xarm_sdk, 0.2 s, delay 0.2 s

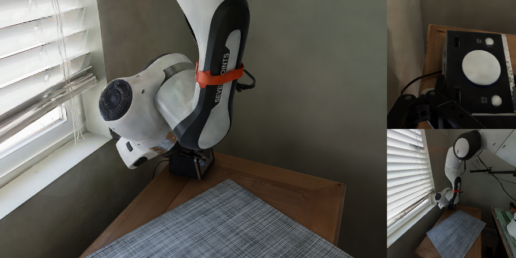R 524 -343 47, -9 -71 -70, -99 2 11, 75. Camera 255 336 513, 31 -82 -48, -94 -35 0
arm.set_servo_cartesian([524.3, -343.3, 47.0, 170.9, -44.9, -84.8])
arm.set_gripper_position(728)

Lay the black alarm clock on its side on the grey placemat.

arm.set_servo_cartesian([519.3, -338.7, 72.1, 171.4, -42.9, -85.9])
arm.set_gripper_position(337)
